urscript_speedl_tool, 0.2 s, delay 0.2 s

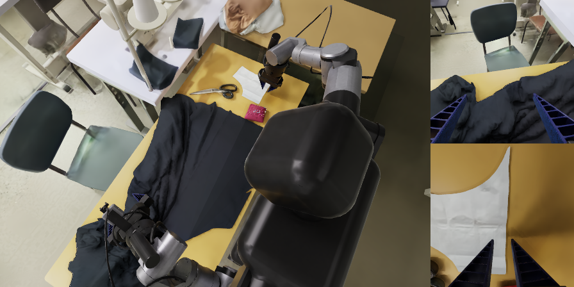R 260 1036 690, -1 100 10, 87 6 -49, 29. L -305 805 76, -65 57 51, 61 -2 79, 103. Camera 1059, 0 94 35, 100 0 0

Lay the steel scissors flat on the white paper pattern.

speedl(in_tool([-0.099, -0.153, -0.073, 0.05, 0.14, -0.59]), a=5) # right
rq_move(45) # right
speedl(in_tool([0.000, 0.000, 0.000, 0.00, 0.00, 0.00]), a=5) # left
rq_move(0) # left
